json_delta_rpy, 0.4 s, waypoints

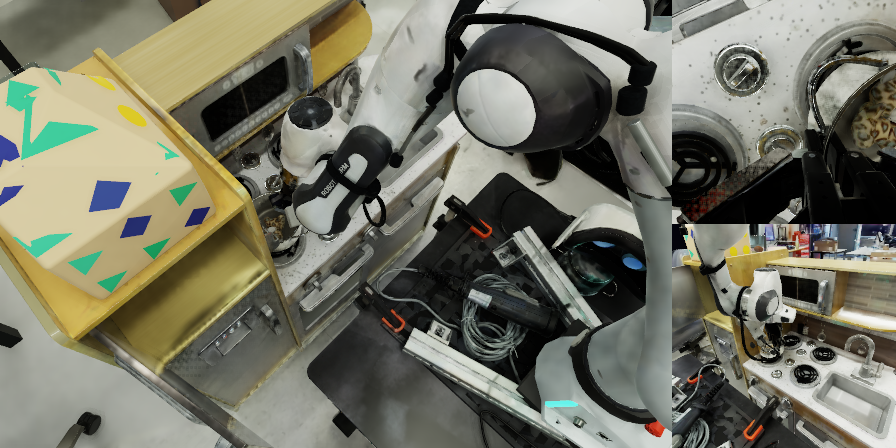R 598 103 94, 11 8 -99, 34 93 11, 7. Camera 191 364 976, 33 -30 -89, -68 -74 0

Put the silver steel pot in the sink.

{"arm": {"position": {"x": 36.5, "y": -146.5, "z": -3.6}, "rotation": {"roll": -1.3, "pitch": 1.5, "yaw": 11.9}, "grip": 0.00}}
